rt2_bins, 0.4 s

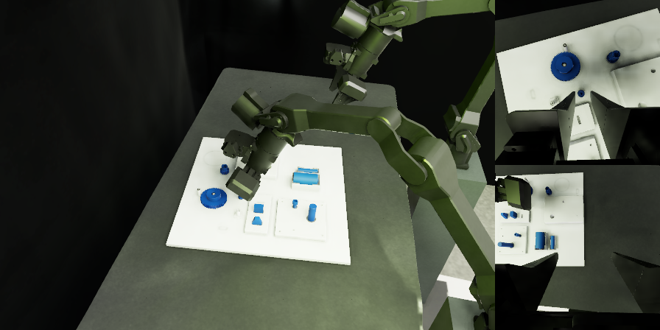R 336 -215 170, 42 5 -90, 10 -99 0, 86. L 510 20 53, 42 -6 -91, -15 -99 -1, 24. Camera 346 694 693, 17 -74 -65, -97 -23 0

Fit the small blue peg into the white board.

0 128 128 128 128 128 128 0 128 130 127 127 130 129 184
